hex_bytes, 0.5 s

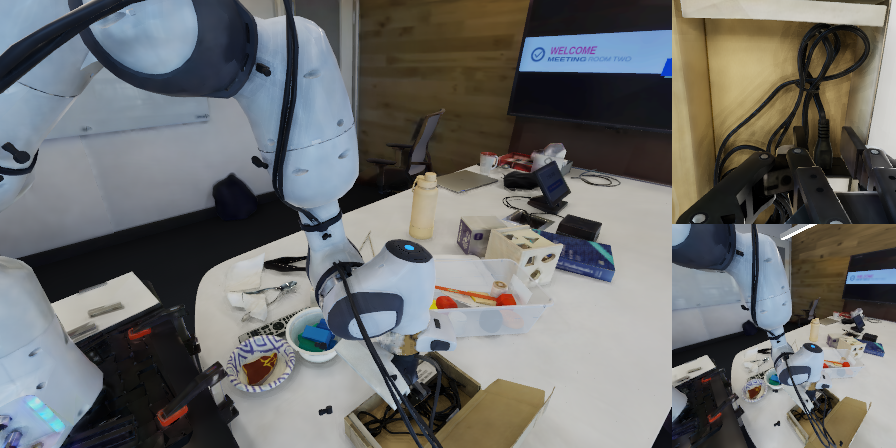R 105 594 415, -1 100 0, -63 0 78, 31. Camera 636, 0 45 89, 100 1 0

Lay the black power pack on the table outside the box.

77F80482B800800800A71
